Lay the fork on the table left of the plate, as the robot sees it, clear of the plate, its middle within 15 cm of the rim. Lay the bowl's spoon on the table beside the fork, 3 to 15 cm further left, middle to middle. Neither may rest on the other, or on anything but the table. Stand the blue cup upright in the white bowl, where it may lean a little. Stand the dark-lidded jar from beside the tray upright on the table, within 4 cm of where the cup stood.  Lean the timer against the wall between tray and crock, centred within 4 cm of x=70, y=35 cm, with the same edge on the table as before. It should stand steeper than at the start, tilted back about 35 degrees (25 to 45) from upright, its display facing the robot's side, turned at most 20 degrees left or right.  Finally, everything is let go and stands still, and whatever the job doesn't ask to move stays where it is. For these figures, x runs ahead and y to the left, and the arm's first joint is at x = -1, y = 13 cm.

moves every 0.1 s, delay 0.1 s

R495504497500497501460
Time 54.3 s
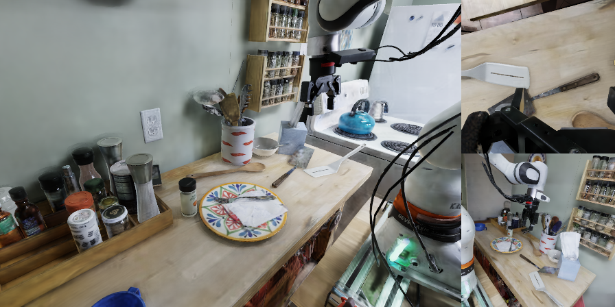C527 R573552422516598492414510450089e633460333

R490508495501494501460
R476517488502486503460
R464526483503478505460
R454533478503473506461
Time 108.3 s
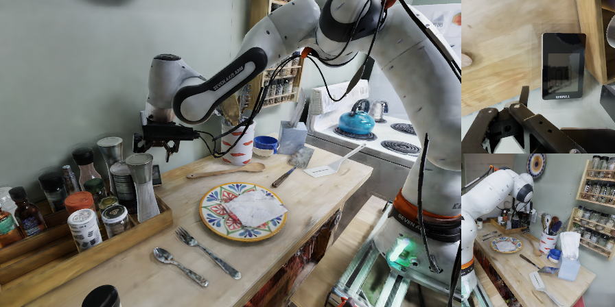C527 R438598417477597510411483458077e563494397

R495499503
R496500502
R498501501
hold
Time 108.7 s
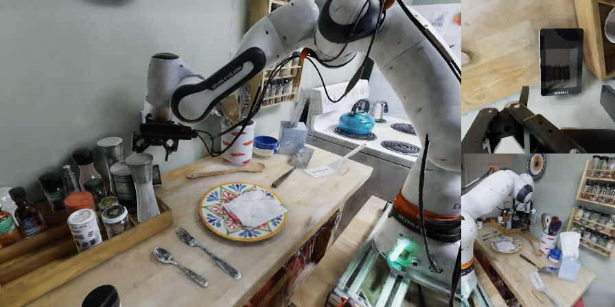C527 R436598418477597511410483460077e563495397

hold
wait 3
R499505500499500500500
R498510501498500499500
R495517502497500499500
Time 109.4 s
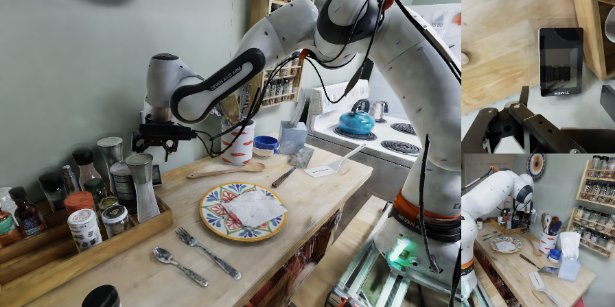C527 R436598418477597510410483461077e562496397

R493522502496500499500
R491524502496500499500
R490525502496499499500
R491521501497498500500
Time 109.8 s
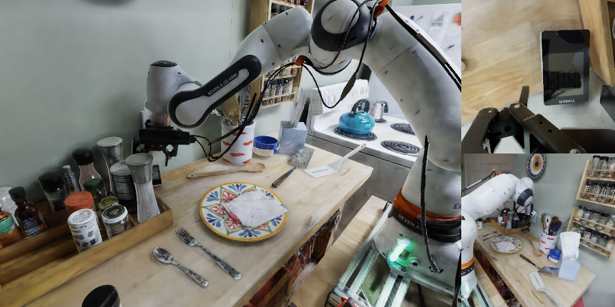C527 R435605419479597508409483463077e560500399

R492517501
R493513501
R493510501
R493509501
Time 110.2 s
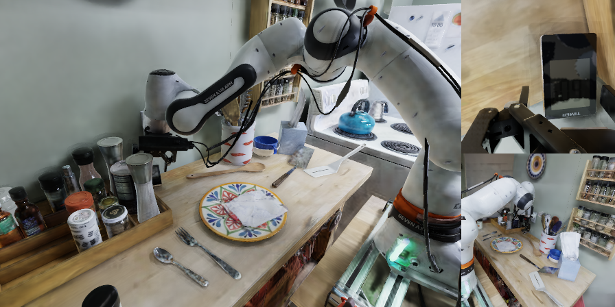C527 R434610419479598507408483463077e558505399

R494509501
R494508502
R494508502
R494505502
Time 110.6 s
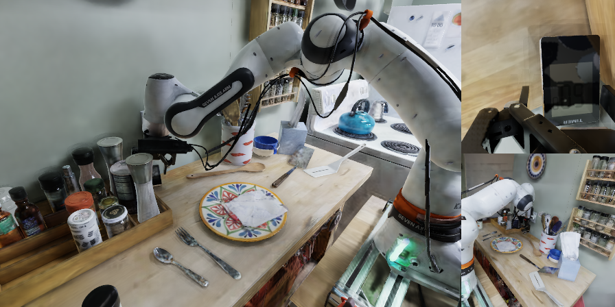C527 R434612419480598506408483464077e557507399

R495503502
R495501501
R496500501
R496500501
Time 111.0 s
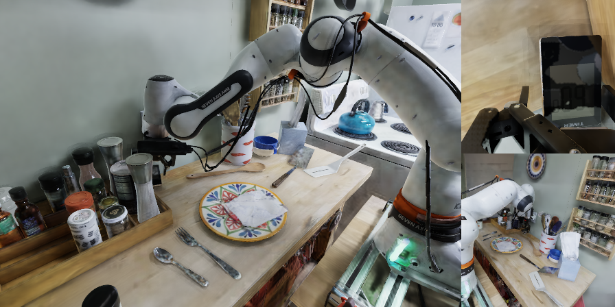C527 R433613419480598506408483464077e557508399

R496500501
R497500501
R497500501
R498500501
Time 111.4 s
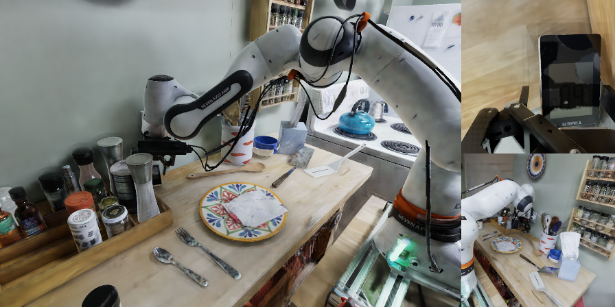C527 R433613419479598506409483462077e556508399

hold
hold
hold
hold
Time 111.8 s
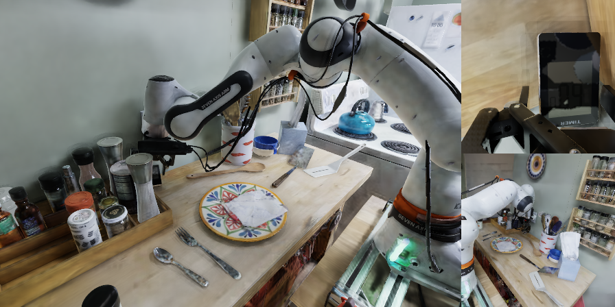C527 R432613420478597506410482461077e556508399

R501500500500501500460
R501499500500501500460
R501499499500501500460
R501499499500501500460
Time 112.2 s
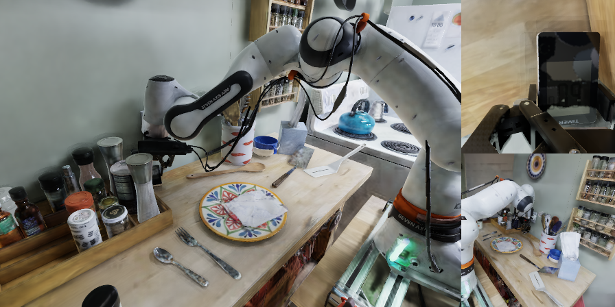C527 R432613420478597506410482461060e556508399

R501500499500501500460
R501500499500501500460
R505497499500501500460
R509495500
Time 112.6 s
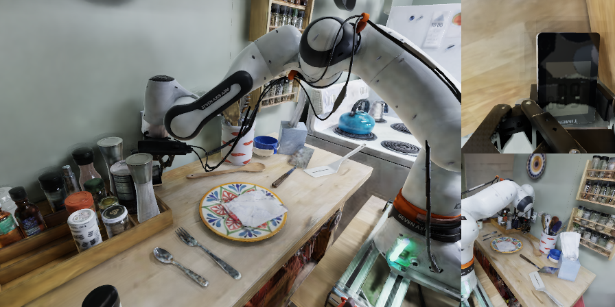C527 R432613420478597506410482461060e557508400

R515491500
R521488500
R530482503503499501490
R537477505506498502490
R538475507511496503490
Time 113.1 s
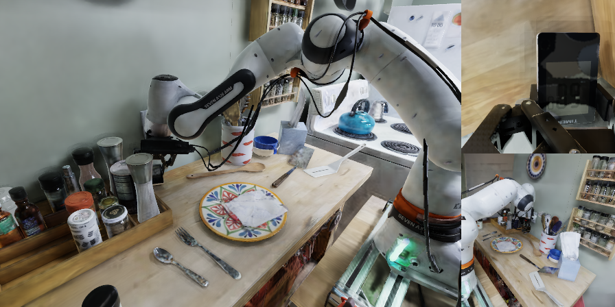C527 R434612421476597507410481461060e558505400

R538476509516494504490
R536479510519493505490
R534482510520492506490
R532485510520492506490
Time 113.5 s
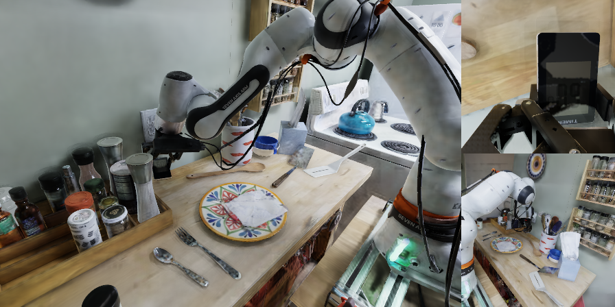C527 R440606425468593520415481451060e564495398

R529487510520492506490
R525488510520492507490
R522489510520492507490
R519489510519492508490
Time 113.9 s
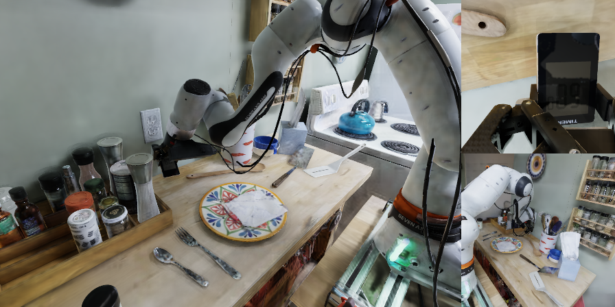C527 R444605430460585533420485442060e565490394

R517490510518493509490
R514490508515494508490
R512491506512495507490
R509491502508497505490
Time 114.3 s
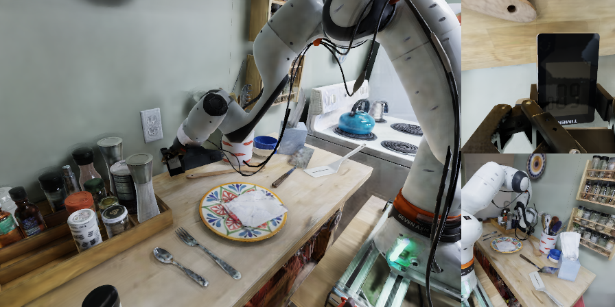C527 R448604434449573545427491433060e564487390

R507492500505498503490
R506492499503500501490
R506492498
R506492498
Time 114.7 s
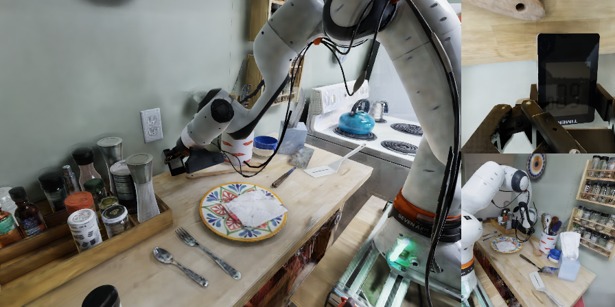C527 R448604434447571546428490431060e564487389

R506492499
R506493499
R506495500
R504497500
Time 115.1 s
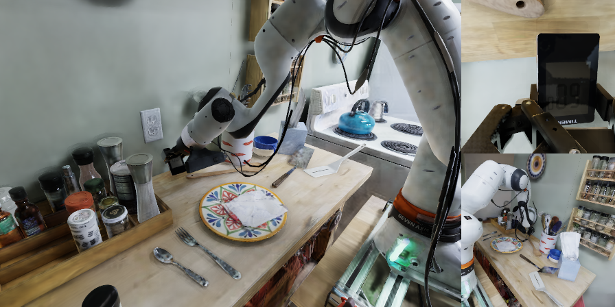C527 R449603434447570547428491432060e564486388

R502499500
hold
hold
R499502500
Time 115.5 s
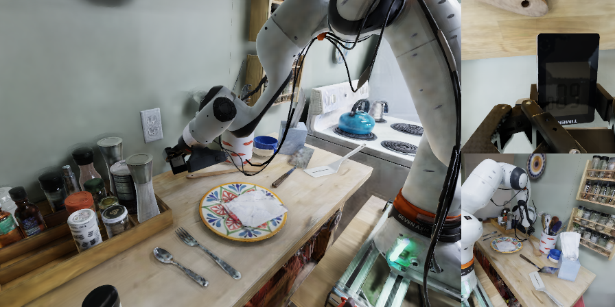C527 R450602434447570548427492432060e565485388

R498502500
R498502500
R498502500
R498502500
R498502500
R498502500
R497503503
R496505505500499501490
R495508507
R493510510501499501490
R491511512
R489511513501499501490
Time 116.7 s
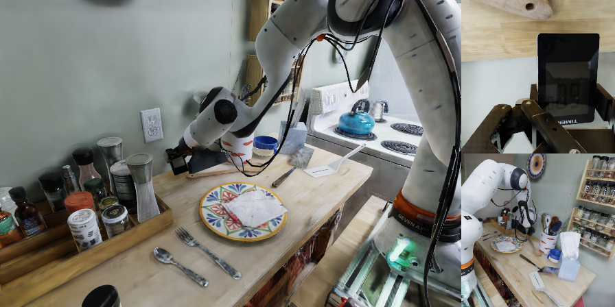C527 R450603435447570548428493431060e564485388

R489510513
R489510512500498502490
R490507510
R492505508
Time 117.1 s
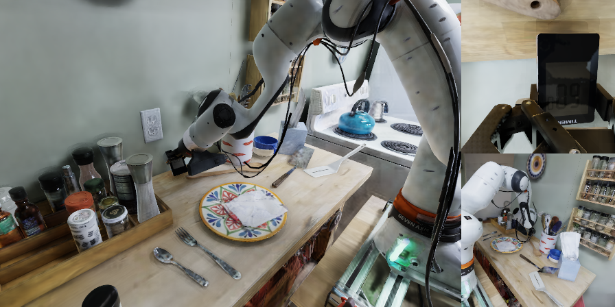C527 R449606437446568549429494430060e563488389

R493503505
R493502503
R494502503
R494502503
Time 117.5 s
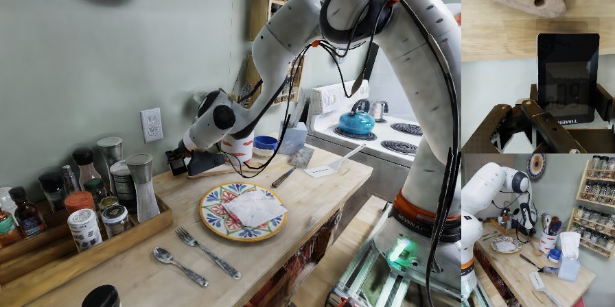C527 R448606438446568549429494430060e563489390

R495503502
R496503500
R498502499
R499501498
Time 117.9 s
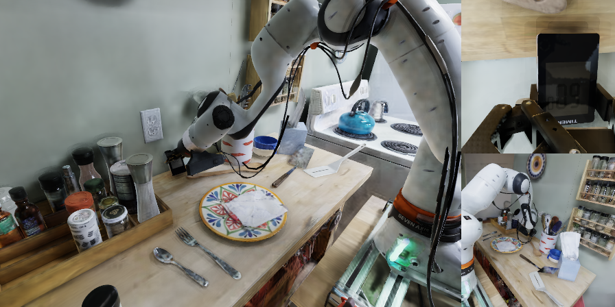C527 R447607439445568549429492430060e562490391

hold
hold
hold
hold
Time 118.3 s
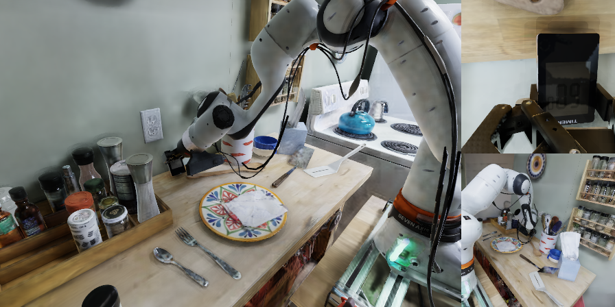C527 R447607439445568548429491430060e562490392

hold
hold
R501499500501500499529
R501499500501500499529
R501499500501500499529
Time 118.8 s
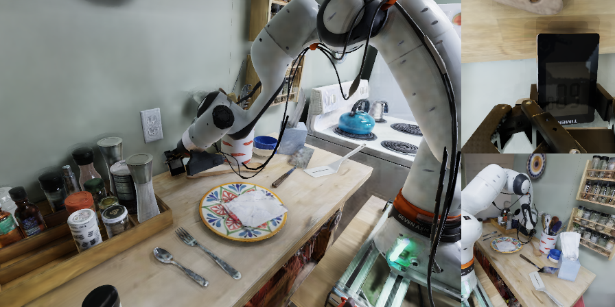C527 R447607439445568548429492430064e562490392

R501499500500500499520
R504497497501503498510
R507496495502505498500
R511495491503507496500
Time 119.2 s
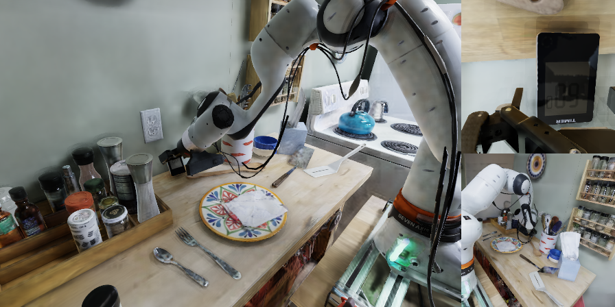C527 R447607438445569548429492430088e562490391

R516493488505509495500
R523488483505511494500
R529483479506511494500
R537473473505508495500
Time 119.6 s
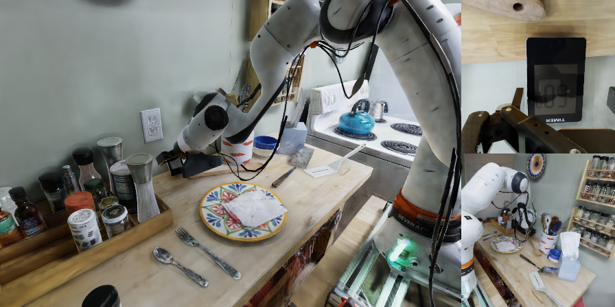C527 R448605434451569553424496435088e563487387

R544466469504506496500
R549461468503504497500
R551460468502504498500
R546467475502504498500
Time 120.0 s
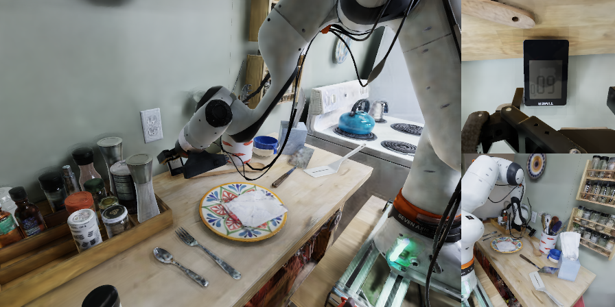C527 R453598425453569555423498436088e567479381

R540474481502504498500
R531484489502504498500
R523492495502504498500
R517497498502504498500
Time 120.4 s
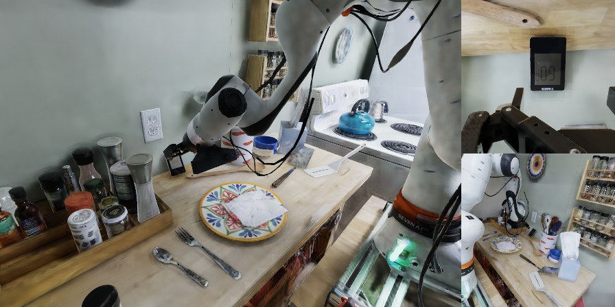C527 R461591419454569555422499437088e574472376

R514499500502503498500
R512499500502503499500
R511498500502503499500
R509498499501503499500
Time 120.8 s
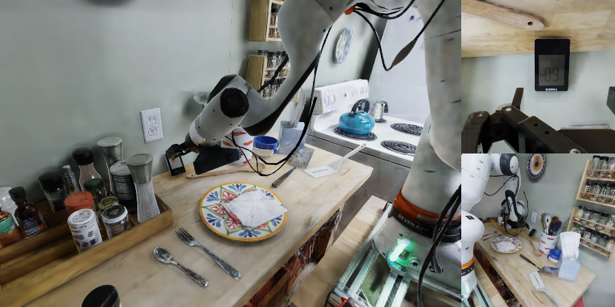C527 R462591420455569556422500438088e575471376

R506497498
R503497499
R501498500
hold
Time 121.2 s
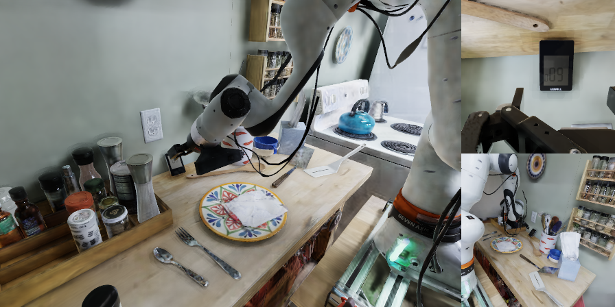C527 R464590419456569558420501440088e576470374

hold
R499502501
R499502501
R499502501
R499502501
R499502501
R499502501
R499502501
R499502501
R499502501
R499502501
R499502501
R499502501
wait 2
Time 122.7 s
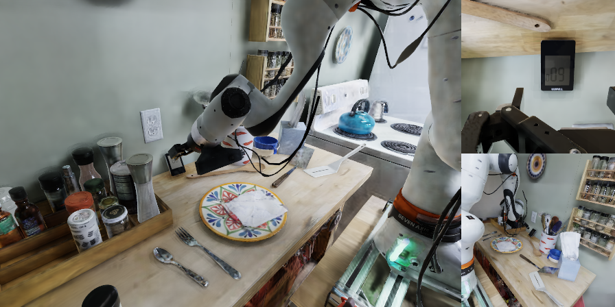C527 R465590419457569558420501440088e576470374

R498499500
R498499500
R498499500
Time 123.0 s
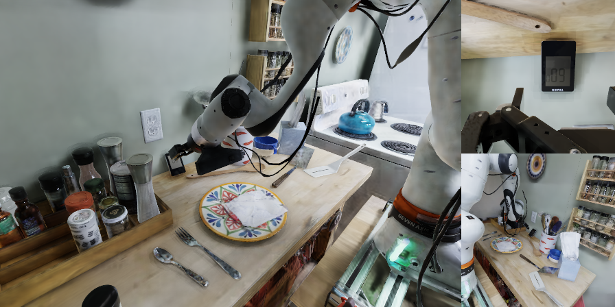C527 R465591419457569558420501440088e576470374

done
